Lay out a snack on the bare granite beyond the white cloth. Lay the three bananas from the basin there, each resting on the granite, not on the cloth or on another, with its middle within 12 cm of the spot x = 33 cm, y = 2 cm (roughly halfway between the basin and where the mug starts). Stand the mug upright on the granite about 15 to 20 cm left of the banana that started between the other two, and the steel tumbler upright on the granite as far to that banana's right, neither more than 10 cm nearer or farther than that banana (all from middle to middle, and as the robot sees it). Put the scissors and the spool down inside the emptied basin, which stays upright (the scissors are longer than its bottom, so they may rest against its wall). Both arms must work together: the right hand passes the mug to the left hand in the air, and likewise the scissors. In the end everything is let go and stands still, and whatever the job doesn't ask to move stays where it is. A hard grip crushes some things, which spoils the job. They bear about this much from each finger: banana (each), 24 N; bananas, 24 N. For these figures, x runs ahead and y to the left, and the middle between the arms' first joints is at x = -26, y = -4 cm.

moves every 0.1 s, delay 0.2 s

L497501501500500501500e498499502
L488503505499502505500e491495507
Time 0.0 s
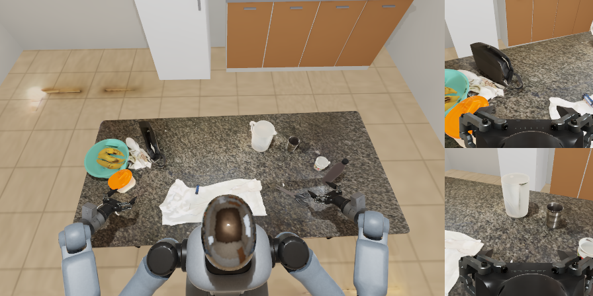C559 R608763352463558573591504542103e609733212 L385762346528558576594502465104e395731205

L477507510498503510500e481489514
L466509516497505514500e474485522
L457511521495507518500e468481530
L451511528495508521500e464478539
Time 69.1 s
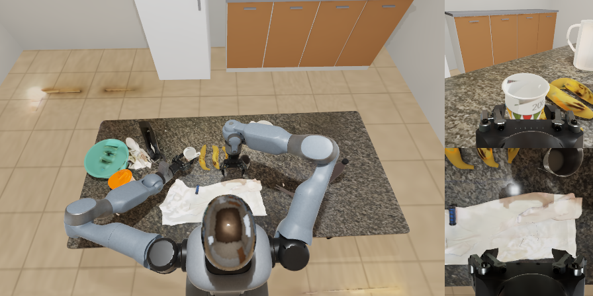C559 R510772367501596472600500502087e581667345 L448798415550542576584500445063e366713300

L499501498
hold
hold
hold
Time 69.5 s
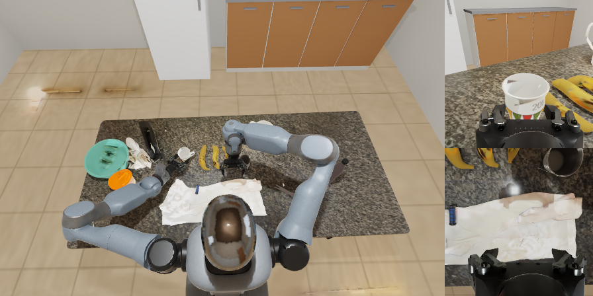C559 R510772367501596472600500502087e581667345 L442800415544542579587500451063e365713298

L500506499
L499512499
L499517499
L500516500
L500515501
L500516500e506498515
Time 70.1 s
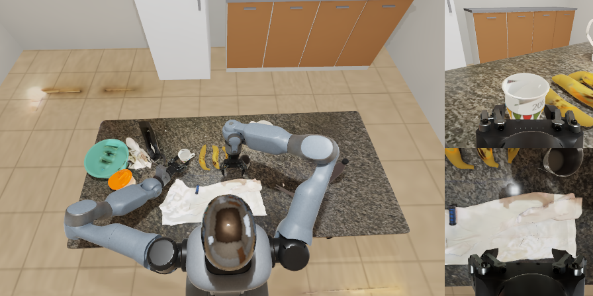C559 R510772367501596472600500502087e581667345 L442805415544542579587500451063e366714300

L499516500e507497516
L499514501
L499506503500500501529
L499503501500500501528
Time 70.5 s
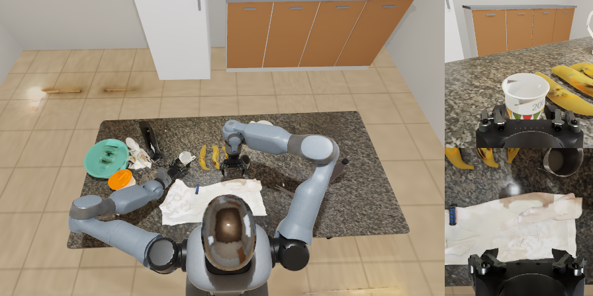C559 R510772367501596472600500502087e581667345 L442811415544542579587500451063e368714305

L500501500500500500525
L500502499500501500509e503495506
L499497497e500492501
L497492495
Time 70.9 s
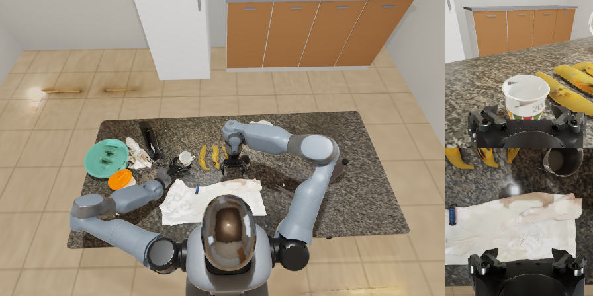C559 R510772367501596472600500502087e581667345 L442811415544541579587500451090e368714305

L497487494
L498489493
L498488494
L497488493
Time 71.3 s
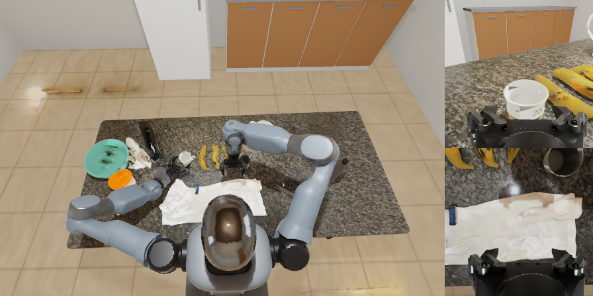C559 R510772367501596472600500502087e581667345 L441806414544542579587501451090e367712302

L497488493
L498489493
L498488494
L498488493
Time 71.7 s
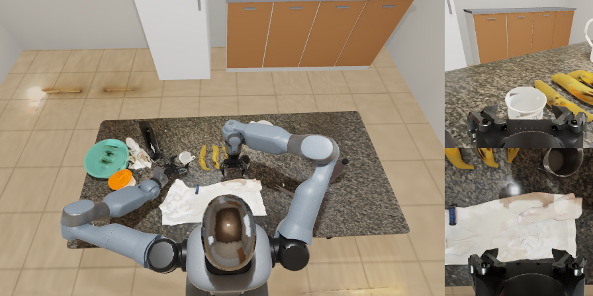C559 R510772367501596472600500502087e581667345 L440801412544542579587501451090e365710297

L499493495
L501499497
L501502498
L500502499
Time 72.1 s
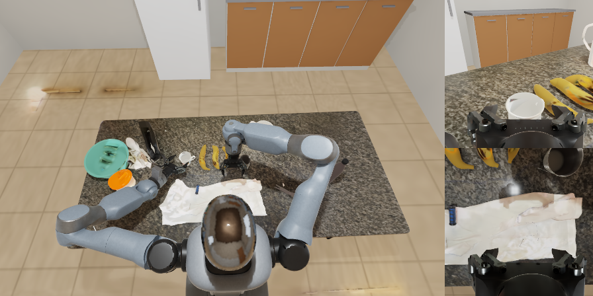C559 R510772367501596472600500502087e581667345 L439797410544542579587501451090e364709293

hold
hold
hold
hold
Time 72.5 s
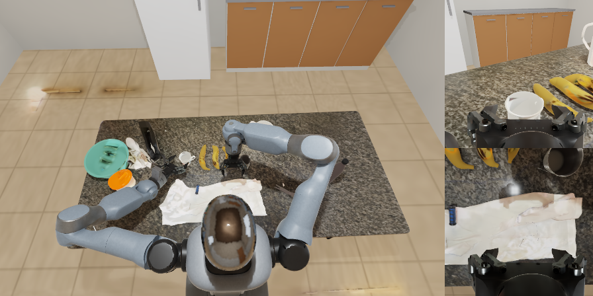C559 R510772367501596472600500502087e581667345 L439798410545542579587500451090e364709293

L507498499500504501500e501497503
L524494494501514504500e504491510
L537491487503525508500e507483517
L536492480503531512500e510475520
L522496477501530514500e511471519
L507499479500525514500e510473514
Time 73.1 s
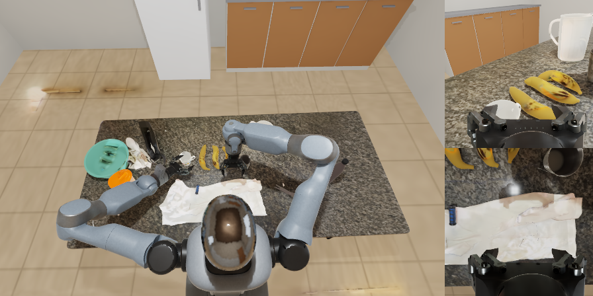C559 R510772367501596472600500502087e581667345 L454796403564547561565510425090e366703298

L498501487500515510500e506482507
L496500496500505504500e503492502
L498501499
hold
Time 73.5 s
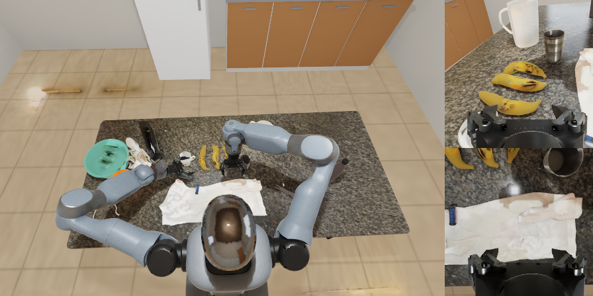C559 R510772367501596472600500502087e581667345 L456795397570556544543516411090e369695303

hold
hold
L505505491499505502500e504496506
L514517469495516509500e514484520
L515527446490527516500e526471532
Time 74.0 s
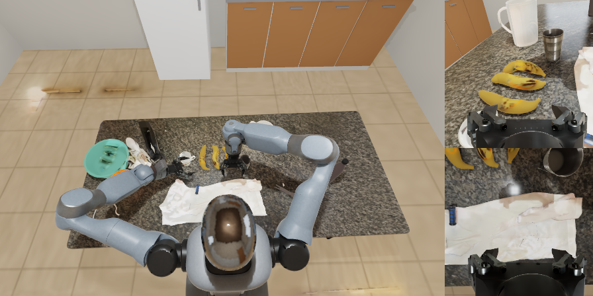C559 R510772367501596472600500502087e581667345 L456796396570557543541516410090e370693305

L502529436488532520500e534464536
L484524443488528521500e534466530
L481513465492517515500e524477518
L490504488497506506500e510490506
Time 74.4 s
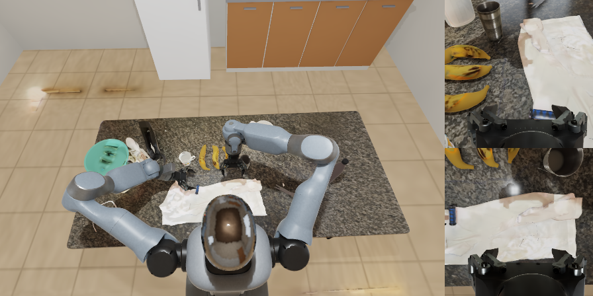C559 R510772367501596472600500502087e581667345 L459807373564576505501505400090e379683316

L496502498
hold
hold
hold
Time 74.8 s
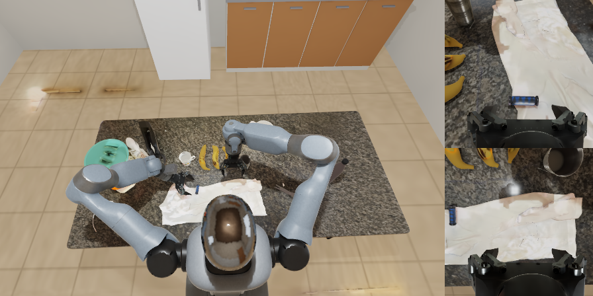C559 R510772367501596472600500502087e581667345 L456809367557582495491500400090e384678320

hold
L504503500500501500483
L506507500500501500483
L507509500501501500488
L507509500
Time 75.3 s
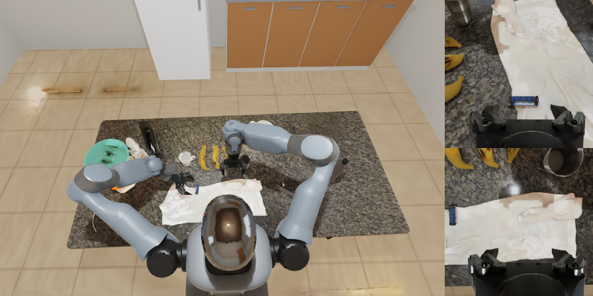C559 R510772367501596472600500502087e581667345 L457810367557582494490500401077e385679321

L507509499
L507509499
L506509499
L506509500
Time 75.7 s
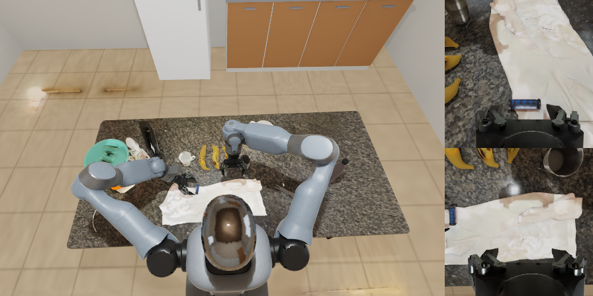C559 R510772367501596472600500502087e581667345 L459813367557582494489500401074e386680324

L504505500500501500460
L501502500500501500460
L500500501500500500460
L500500501500500500460
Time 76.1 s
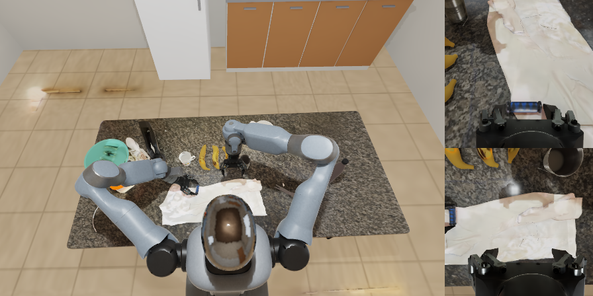C559 R510772367501596472600500502087e581667345 L461816367557582494489500401060e387682326

L500494501500500500460
L500488500500500500460
L501485501
L500486500
